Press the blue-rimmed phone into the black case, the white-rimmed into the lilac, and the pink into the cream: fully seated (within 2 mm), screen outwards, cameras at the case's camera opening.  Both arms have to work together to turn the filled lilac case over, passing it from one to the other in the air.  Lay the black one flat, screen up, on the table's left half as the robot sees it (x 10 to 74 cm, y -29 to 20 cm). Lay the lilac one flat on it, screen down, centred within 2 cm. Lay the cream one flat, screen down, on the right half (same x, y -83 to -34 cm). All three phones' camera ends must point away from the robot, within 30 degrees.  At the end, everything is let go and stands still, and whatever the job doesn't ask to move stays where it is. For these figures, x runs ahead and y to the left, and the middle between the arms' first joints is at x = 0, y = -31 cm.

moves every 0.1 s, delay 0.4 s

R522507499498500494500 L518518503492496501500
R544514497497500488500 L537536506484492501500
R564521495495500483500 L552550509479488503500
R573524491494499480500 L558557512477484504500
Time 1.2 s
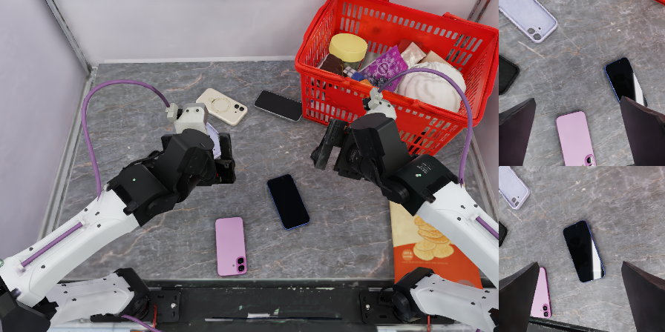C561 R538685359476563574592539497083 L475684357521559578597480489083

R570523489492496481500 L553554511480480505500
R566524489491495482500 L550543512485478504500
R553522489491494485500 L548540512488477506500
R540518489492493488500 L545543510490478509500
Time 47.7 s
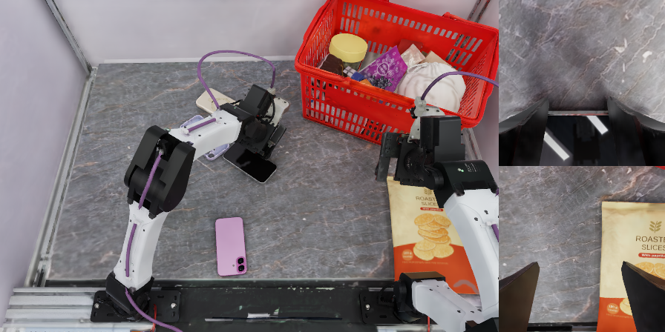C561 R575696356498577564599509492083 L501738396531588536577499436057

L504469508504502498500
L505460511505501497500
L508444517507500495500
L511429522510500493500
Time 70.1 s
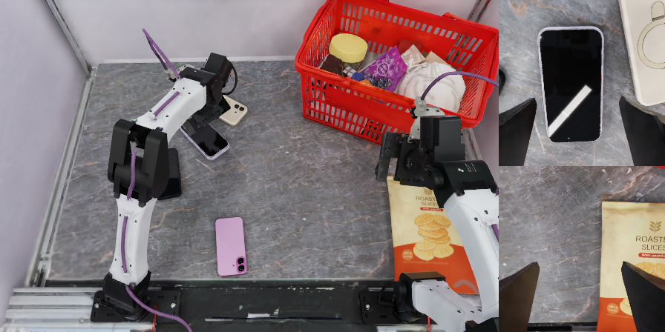C561 R575696356498577564599509492083 L460724411467585540577499564081

L500524498499500500481
L500521500500500500487
L501516502
L501514502
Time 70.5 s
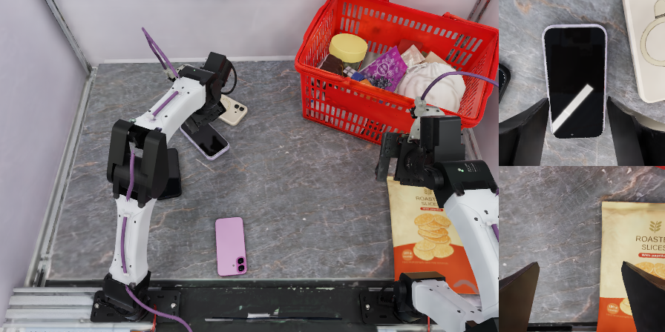C561 R575696356498577564599509492083 L459725409466586539577501564050

L500513500
L500512500
L500512499
L499512498
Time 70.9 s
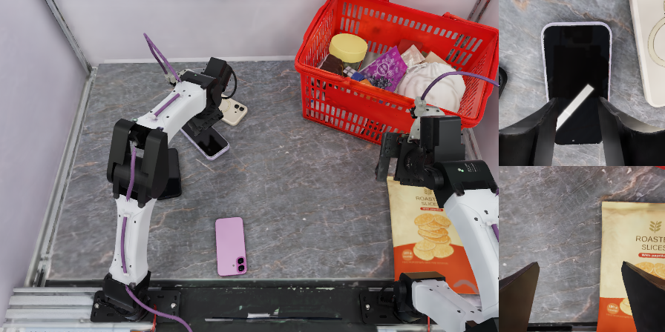C561 R575696356498577564599509492083 L459728409466585540577500564038

L500512498
L499511498
L500508499
L500506500
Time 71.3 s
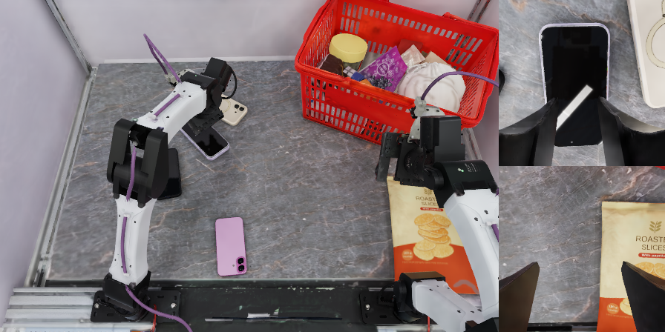C561 R575696356498577564599509492083 L459728410467585540577500564038

L500505500
L500505499
L500505499
L500505499
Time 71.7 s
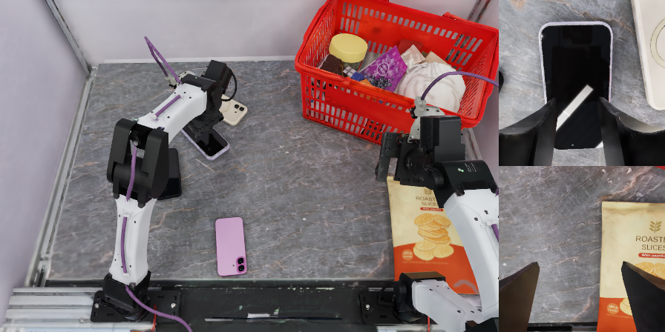C561 R575696356498577564599509492083 L459730409467585540577500564038

L499505499
L500503499
hold
hold
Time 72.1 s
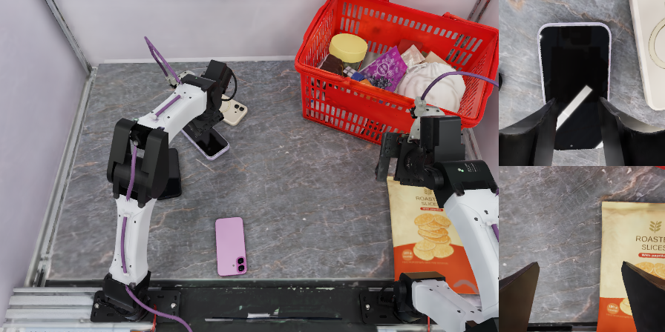C561 R575696356498577564599509492083 L459730410467585540577500564038

hold
hold
hold
L500501499
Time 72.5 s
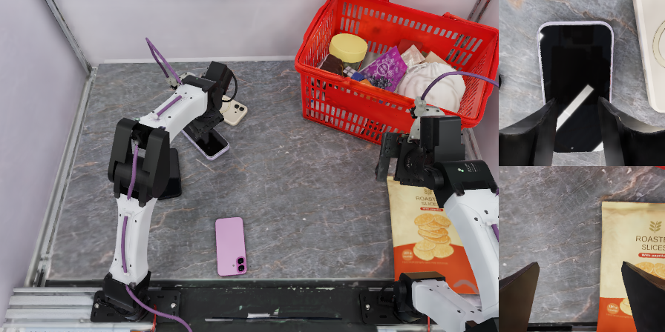C561 R575696356498577564599509492083 L459731409466586539577501564038

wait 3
L500506496
L500508495
L500508495
L500503500
L501502501
L501504499
L501506497
L501508495
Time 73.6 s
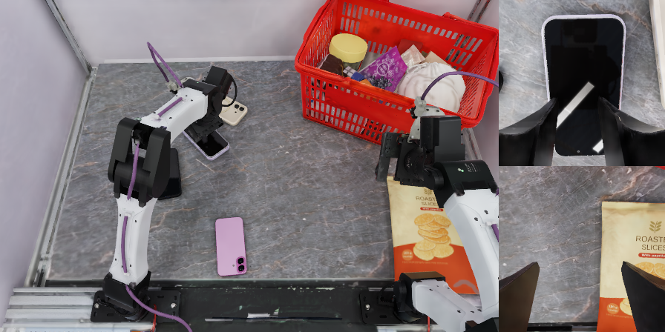C561 R575696356498577564599509492083 L459734408466586538577503564038

L501509495
L501509494
L501511493
L502514491
